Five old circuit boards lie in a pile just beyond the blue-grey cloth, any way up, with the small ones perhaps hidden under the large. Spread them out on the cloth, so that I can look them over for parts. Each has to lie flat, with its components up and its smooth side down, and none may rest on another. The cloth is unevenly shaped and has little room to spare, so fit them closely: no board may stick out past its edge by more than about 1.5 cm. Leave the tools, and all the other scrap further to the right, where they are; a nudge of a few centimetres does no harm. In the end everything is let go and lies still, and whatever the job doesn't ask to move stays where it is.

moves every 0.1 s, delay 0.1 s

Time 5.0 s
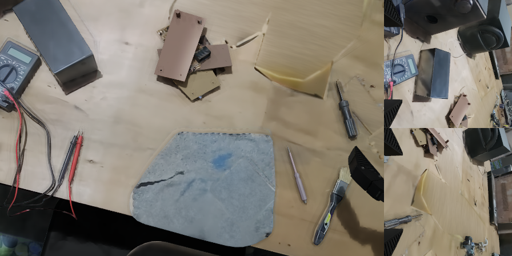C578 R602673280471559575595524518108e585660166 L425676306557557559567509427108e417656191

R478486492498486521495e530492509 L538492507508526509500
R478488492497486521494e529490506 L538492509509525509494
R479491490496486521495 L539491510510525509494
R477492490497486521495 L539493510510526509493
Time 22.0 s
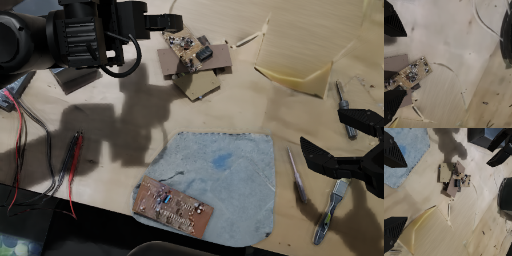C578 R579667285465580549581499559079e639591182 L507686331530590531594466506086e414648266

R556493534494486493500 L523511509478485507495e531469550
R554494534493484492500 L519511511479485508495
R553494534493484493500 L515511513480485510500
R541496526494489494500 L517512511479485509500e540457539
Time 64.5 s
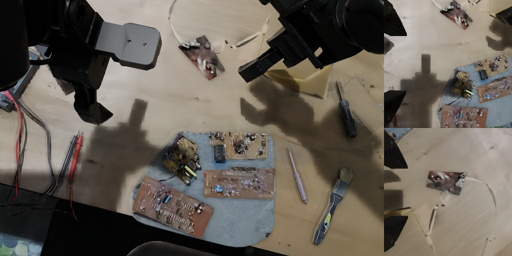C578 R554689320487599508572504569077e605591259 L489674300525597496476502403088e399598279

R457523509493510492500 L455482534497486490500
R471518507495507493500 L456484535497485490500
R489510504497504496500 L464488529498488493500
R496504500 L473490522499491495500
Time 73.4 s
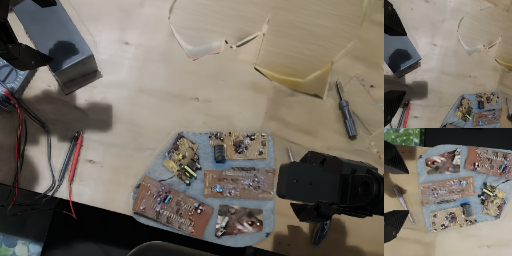C578 R574681260491600504518497598060e637586213 L467665317542591501501500400088e383599257

R537480542504513509500
R538485541504513509500
R538487542504512508500
R531491532502510507500
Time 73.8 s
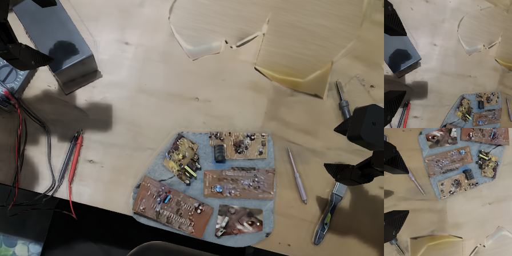C578 R588673276480597511534496594060e640590199 L467665317542591501501500400088e383599257

R524493526502507505500
R512496514501504503500
R504499504
hold
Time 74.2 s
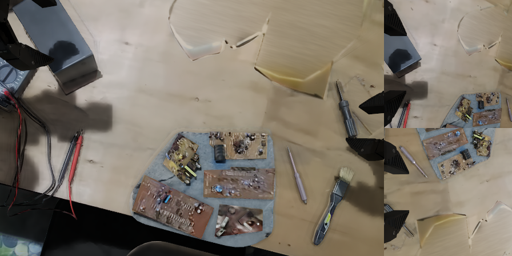C578 R596671285475596515543497590060e640591198 L467665317542591501501500400088e383599257

hold
hold
hold
hold
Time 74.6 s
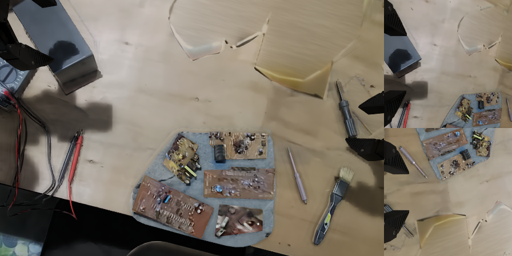C578 R596671285475596515543497590060e640591198 L467665317542591501501500400088e383599257

hold
hold
hold
hold
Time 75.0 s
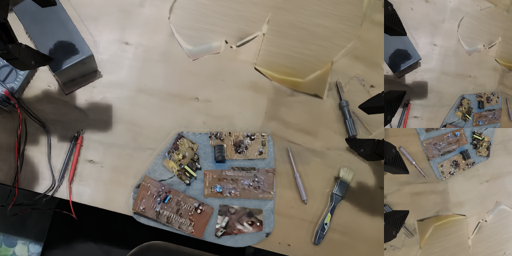C578 R596671285475596515543497590060e640591198 L467665317542591501501500400088e383599257

hold
hold
hold
hold
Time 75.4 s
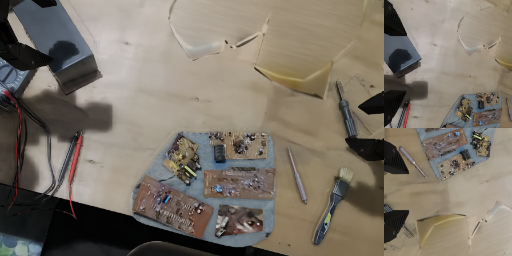C578 R596671285475596515543497590060e640591198 L467665317542591501501500400088e383599257

done
